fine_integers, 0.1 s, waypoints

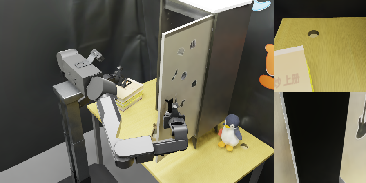R 237 -460 506, 46 87 -16, 88 -47 -1, 27. L 443 233 280, 93 1 -37, 0 -100 -2, 99. Camera -552 -1254 1394, 49 66 -56, 80 -59 0
23675,-46022,50591,-17012,-10192,-14458,2669,44321,23337,28006,-25830,248,-17560,9924

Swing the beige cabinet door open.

23465,-45874,50576,-17045,-10330,-14315,952,44321,23337,28006,-25830,248,-17561,9899
